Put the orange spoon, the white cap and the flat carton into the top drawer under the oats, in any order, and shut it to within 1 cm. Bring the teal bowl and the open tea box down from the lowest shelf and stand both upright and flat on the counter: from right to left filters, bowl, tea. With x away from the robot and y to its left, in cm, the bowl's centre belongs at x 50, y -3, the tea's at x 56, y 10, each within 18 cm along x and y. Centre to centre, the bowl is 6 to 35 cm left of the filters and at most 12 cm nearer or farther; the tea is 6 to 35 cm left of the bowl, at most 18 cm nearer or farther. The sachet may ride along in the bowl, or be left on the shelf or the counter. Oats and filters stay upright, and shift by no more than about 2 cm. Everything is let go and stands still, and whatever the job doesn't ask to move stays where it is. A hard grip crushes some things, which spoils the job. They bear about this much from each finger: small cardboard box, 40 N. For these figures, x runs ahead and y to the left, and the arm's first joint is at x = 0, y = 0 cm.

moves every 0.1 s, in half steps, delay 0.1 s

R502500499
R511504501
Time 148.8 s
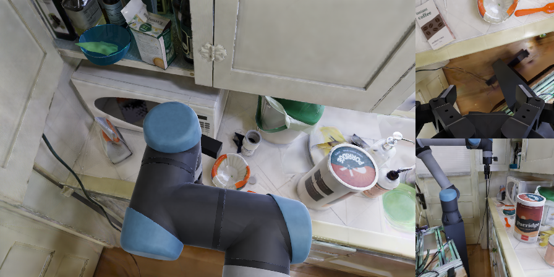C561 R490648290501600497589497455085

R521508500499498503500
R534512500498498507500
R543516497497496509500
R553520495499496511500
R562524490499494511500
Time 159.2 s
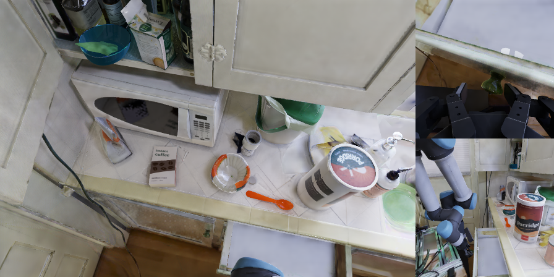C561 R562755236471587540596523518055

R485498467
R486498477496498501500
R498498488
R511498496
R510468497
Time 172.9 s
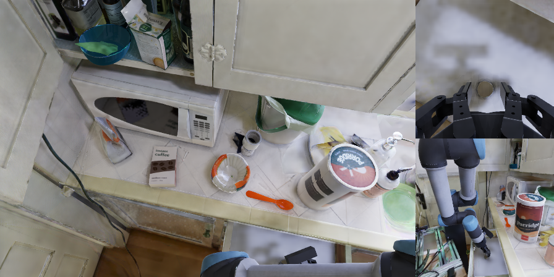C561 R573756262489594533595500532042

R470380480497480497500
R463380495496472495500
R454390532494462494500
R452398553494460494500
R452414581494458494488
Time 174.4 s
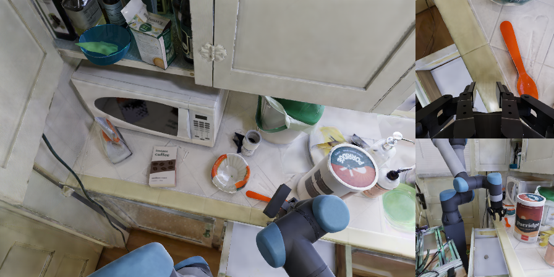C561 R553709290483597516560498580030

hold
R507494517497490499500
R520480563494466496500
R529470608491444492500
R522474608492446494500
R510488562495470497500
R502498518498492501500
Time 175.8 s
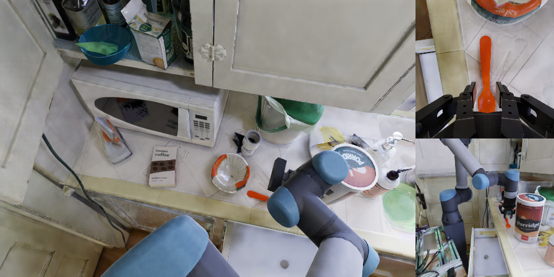C561 R557706307484598506534500594030

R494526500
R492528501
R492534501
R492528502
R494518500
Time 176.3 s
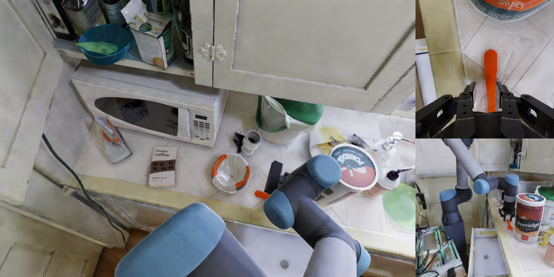C561 R556713307484598506534500594030

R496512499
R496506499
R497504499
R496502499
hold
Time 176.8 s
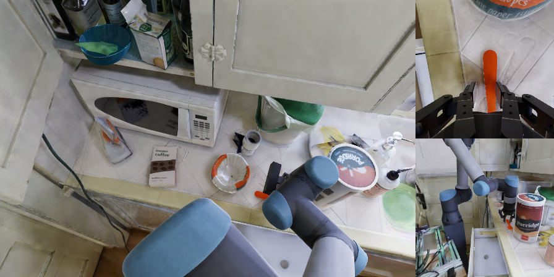C561 R556714307484598506534500594030

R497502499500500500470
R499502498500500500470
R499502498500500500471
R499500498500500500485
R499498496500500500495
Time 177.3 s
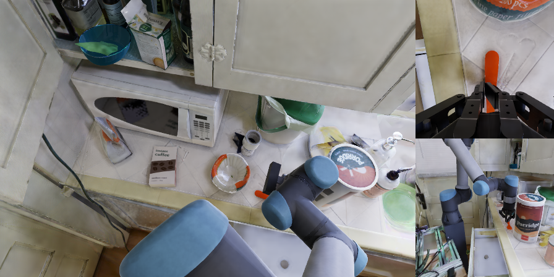C561 R555714307484598506534500594005

R499500498500500500495
R499494498500500500495
hold
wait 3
R506476494500498500495
R511454488500496500495
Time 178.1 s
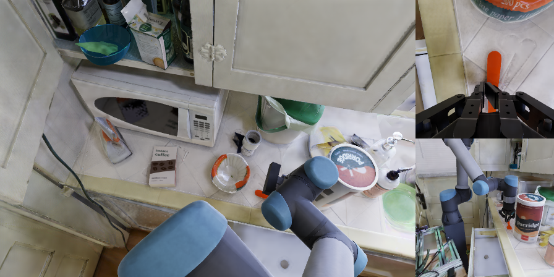C561 R555713307483598506534500594005

R522434457502484499495
R528432432502474499495
R536432411501466497495
R536434409499464498495
R535436407499464498495
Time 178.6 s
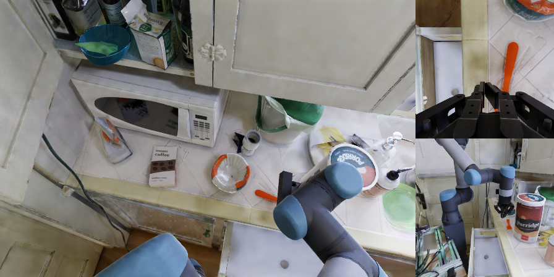C561 R560700294483598504519500598005

R533436407500464500495
R536436409500466500495
R536436409500464500495
R531444421500470500495
R525452433500474500495
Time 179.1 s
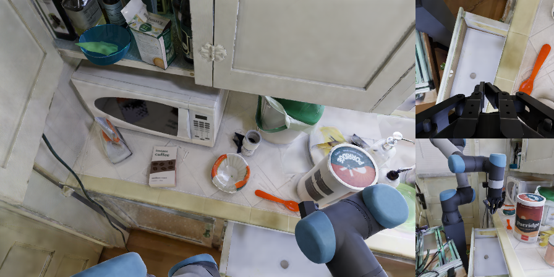C561 R567686274482598499491500600005

R516474465499488498495
R508488485499494498495
hold
hold
hold
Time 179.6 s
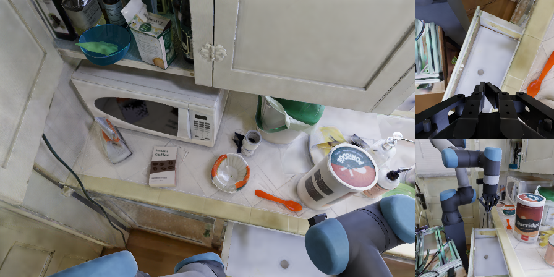C561 R570682268483598497483500598005

hold
hold
R502498499500500500525
R502498499502500499525
R502498499502500499525
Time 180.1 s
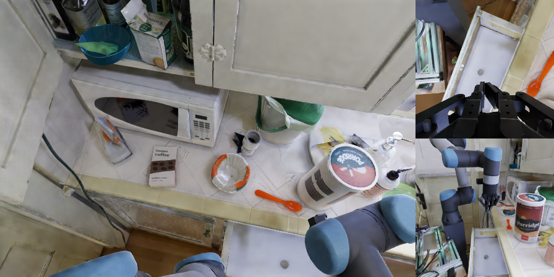C561 R570682267483598497483500598011

R500500500500500500514
hold
hold
hold
hold
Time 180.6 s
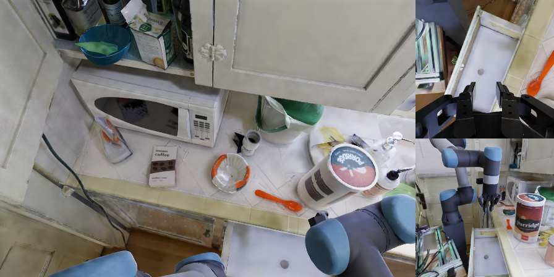C561 R570682267483598497483500598030

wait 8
R501502504
R502508514499506498500
R507514527499512496500
R507522542496520493500
R506530553495524491500
R504538564494528489500
R501542573496530489500
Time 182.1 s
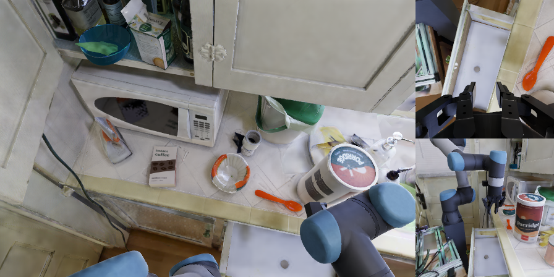C561 R571686275487599497495503600030

R494548580497532490500
R487548582499534490500
R480550582501534489500
R475546579501534489500
R473546574501532491500
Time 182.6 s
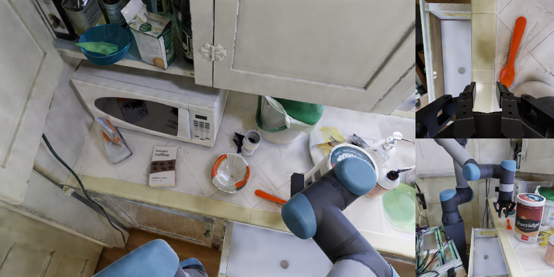C561 R569696293495600498521503598030

R472542564502528493500
R474536555502522493500
R476528542503516495500
R483518525501510497500
R492508509
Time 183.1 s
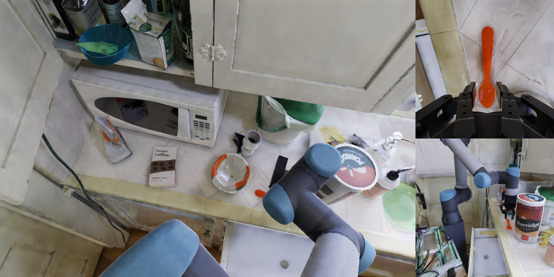C561 R564704306500600500539500592030

R496504501
hold
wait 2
R500510500
R500518500
R499522498
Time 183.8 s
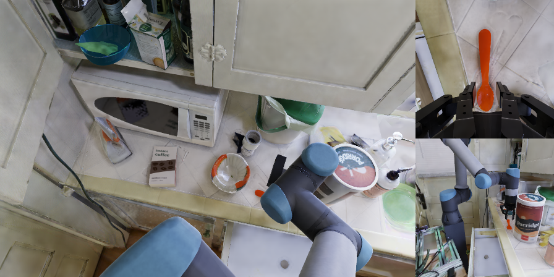C561 R564705307500600500540499592030

R497520499
R499518498
R500518500
R499516498
R499514498
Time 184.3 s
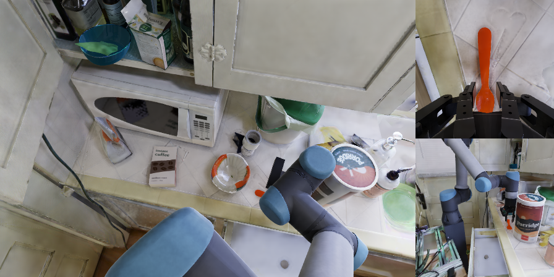C561 R564709307500600501540499592030

R499512498
R499512498
R499512498
R499510498
R499510498
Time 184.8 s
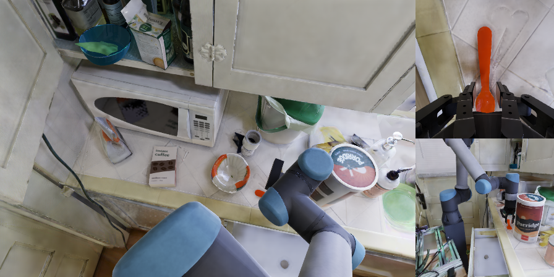C561 R564711307500600501540499592030

R499508498
R499508498
R499506498
R499508498
R499508498
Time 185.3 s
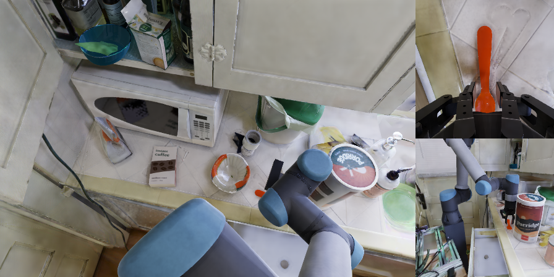C561 R564713307500600501540499592030

R499508498
R499508498
R499506498
R499508498
R499506498
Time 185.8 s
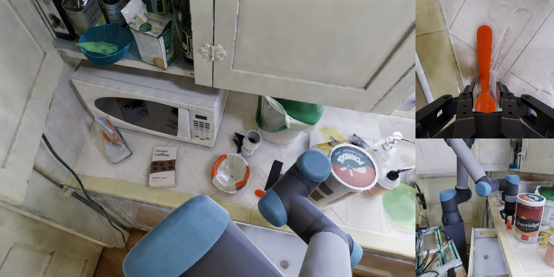C561 R564714307500600501540499592031

R499508498
R499504498
R499504498
hold
hold
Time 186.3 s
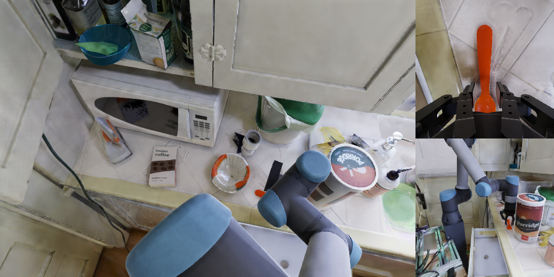C561 R564715307500600500540500592031

hold
hold
R499498498
R499494498
R500498500
R500502500
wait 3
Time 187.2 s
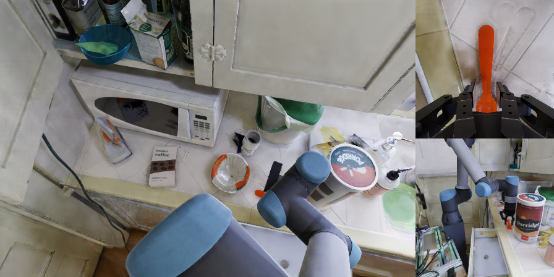C561 R563715306500600500540500592031

hold
R503500501500500500470
R503500501500500500470
R501500502500500500470
R500498500500500500484
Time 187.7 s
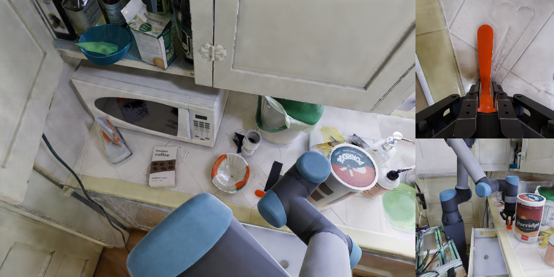C561 R564715306500600500540500592016

R500498500500500500484
R501498502500500500484
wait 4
R501472491
R503444482502500499490
R512422446508500498490
R517424415511500496490
R521426390514500498490
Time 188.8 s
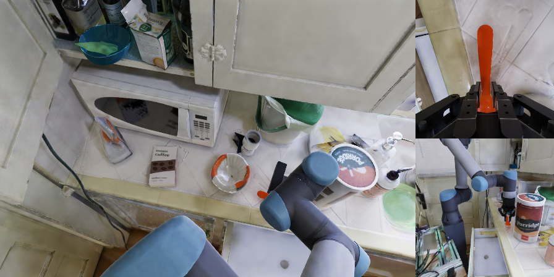C561 R565706300500600502540498592016

R519428391512500498490
R521428390512500498490
R519428391511500496490
R517438404511500496490
R513448418510500499490
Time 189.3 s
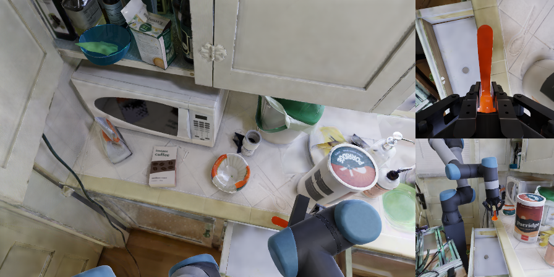C561 R569689276503599512540488591016

R506472454506500500490
R502488480
hold
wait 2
R504506501
R519518500
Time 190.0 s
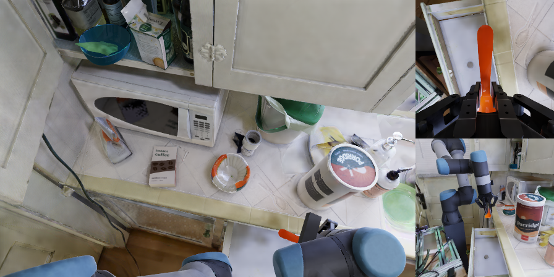C561 R571684268503599516540485590016

R537538498
R556560497
R567578493
R573596491
R573610485
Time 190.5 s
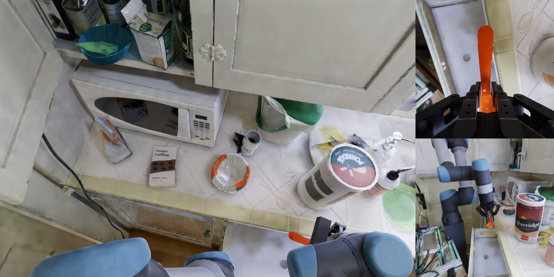C561 R581695268503599516540484590016

R565622481
R557628475
R545630475
R533624472
R519616473
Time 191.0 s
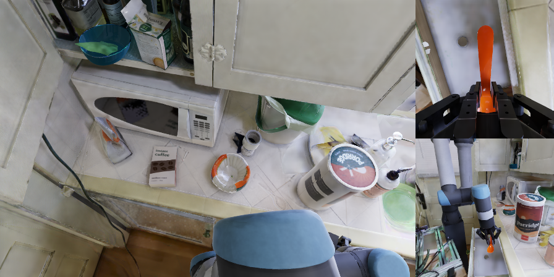C561 R595722263503599516540484590016

R508604474
R501586479
R497566484
R497540490
R496520495
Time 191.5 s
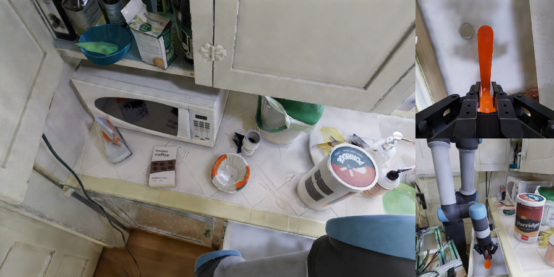C561 R597741258503599516540484590016

R497506499
hold
hold
hold
R498514501
R499524503
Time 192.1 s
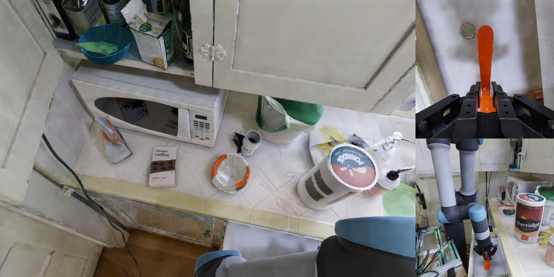C561 R597743258503599516540485590016

R499534504
R501526504
R501528504
R504528505
R502534508
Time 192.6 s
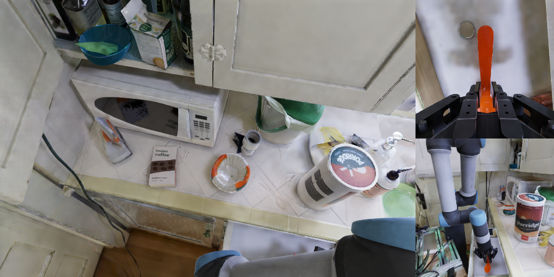C561 R597749259503599516540485590016

R503532510
R502532508
R504530507
R504532505
R502532506
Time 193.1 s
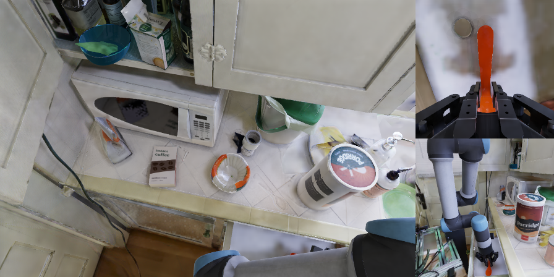C561 R597756260503599516540485590016

R502534506
R501528504
R503520503
R503514501
R503508501500500500517
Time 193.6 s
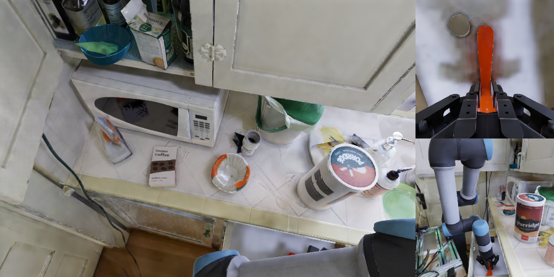C561 R597762261503599516540485590016

R500504500500500500517
R502500499500500500517
R503500501500500500510
hold
hold
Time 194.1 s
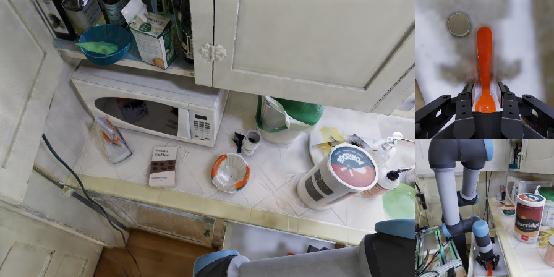C561 R597763261503599516540485590033

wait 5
R498472494
R498444488
R490406476
R484392469501500497500
R468380479505498496500
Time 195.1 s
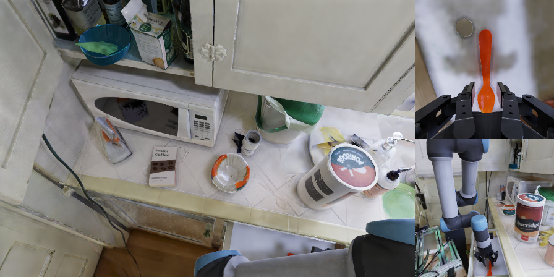C561 R597752258503599516540485590033

R460382494508496498500
R440390515508494498500
R428398525506494498500
R414414538506496498500
R410422546506496498500
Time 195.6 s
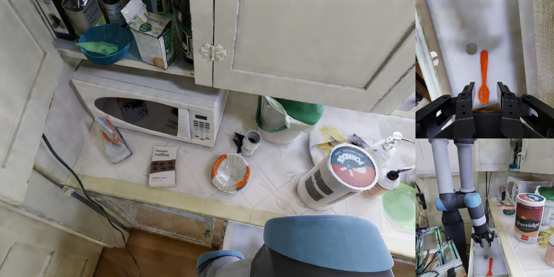C561 R585728260504598520537480591033

R405430550506496498500
R403430552504496499500
R403432550504496499500
R403432552504496499500
R403432550506496498500
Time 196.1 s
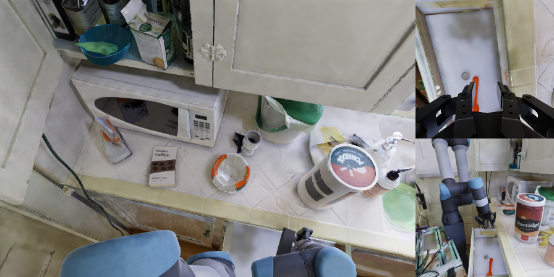C561 R564711271504597524534476591033

R403432552506496498500
R403432552506496498500
R405430552506496498500
R417438543
R432448537
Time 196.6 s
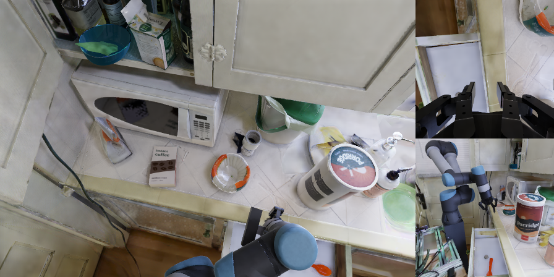C561 R543696282504596528531472591033

R462472521
R484488509
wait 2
R501498504502498499500
R499494517501496497500
R497490537502494493500
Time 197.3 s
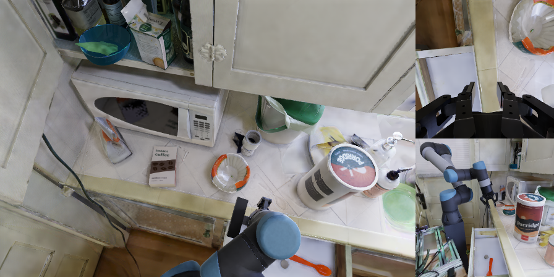C561 R536691286504596529530471591033

R492486561503492491500
R485486583507490489500
R472486603509486489500
R453490622511486488500
R430496636513484487500
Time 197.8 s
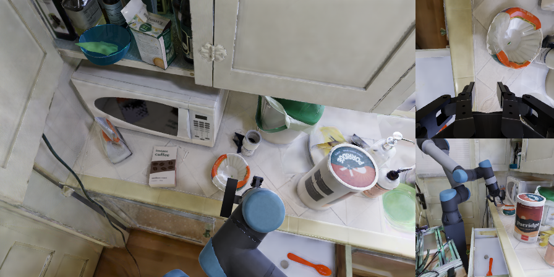C561 R532688303509594534520465591033

R403504643518484490500
R376514643520484491500
R350522635523484495500
R331530620523484499500
R319536598524484503500
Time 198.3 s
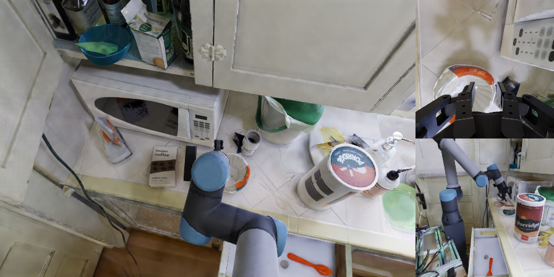C561 R507690334511587549506450587033

R320538575523486505500
R329540551521488506500
R352536531516488505500
R385530516510492505500
R428520506506494504500
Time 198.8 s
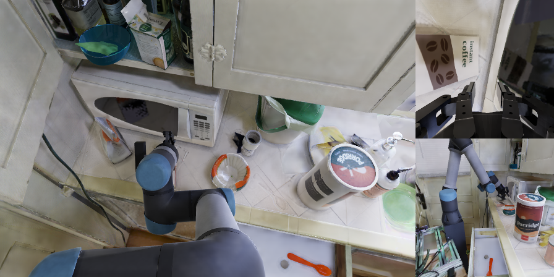C561 R470698348502578563500437578033

R467510502
R492504501
hold
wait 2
R499512498
R499524498500502500500
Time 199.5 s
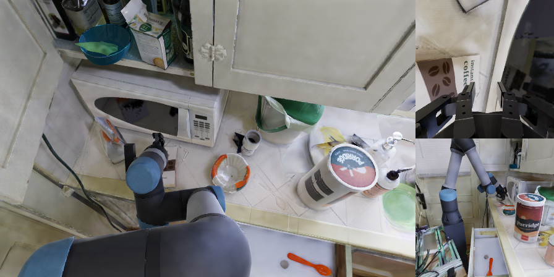C561 R464700348499577564499436577033

R499534498
R499528498
R501528496
R501530496500502500500
R501536496
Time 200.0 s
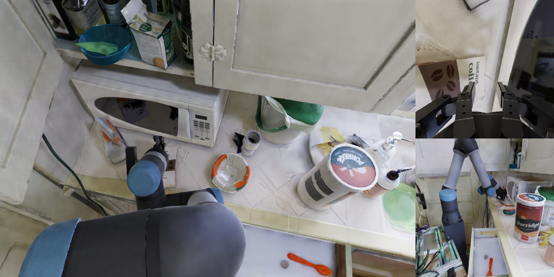C561 R464705348500576564500436576033

R501528496
R501518496
R501512496
R501508485
R500506473
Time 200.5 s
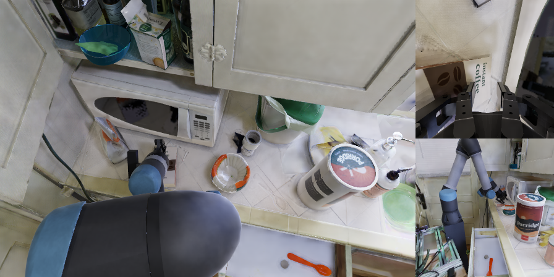C561 R464710348500576565501435576033

R500504462
R498502463
R500500468
R500500468
R500500468
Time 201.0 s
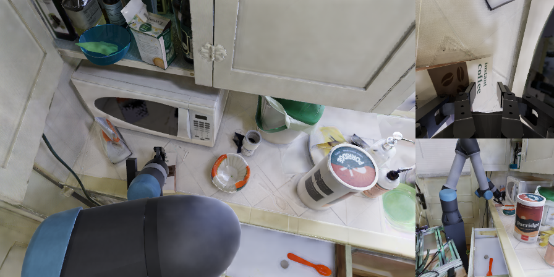C561 R464710341500576564501436576033

R500500462
R498500463
R500500462
R499500465
R501500464
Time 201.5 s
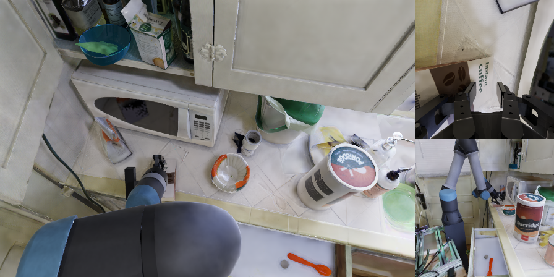C561 R463710334500576565501435576033

R499500471
R500498468
R500498468
R500500462
R499500465
